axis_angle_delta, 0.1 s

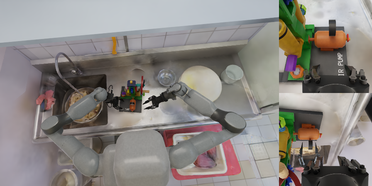R 345 -92 215, -14 79 -59, -99 -9 11, 41. L 416 88 64, -8 -50 -87, -99 15 0, 68. Camera 75 -44 1285, 34 -2 -94, -10 -100 -2

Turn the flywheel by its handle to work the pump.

right position: 3.8 -3.3 5.6; rotation: -0.50 -0.52 -0.69 4.8; gripper: 4.2
left position: 0.0 0.0 0.0; rotation: 0.04 -0.65 -0.76 0.1; gripper: 6.8
